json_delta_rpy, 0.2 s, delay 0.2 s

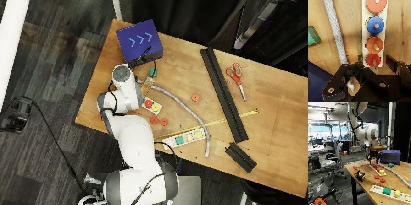R 612 124 41, 1 -1 -100, -88 47 -2, 55. Camera 332 -14 1374, 17 1 -99, 6 -100 0

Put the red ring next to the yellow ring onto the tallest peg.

{"arm": {"position": {"x": -8.1, "y": -16.6, "z": 0.3}, "grip": 0.67}}
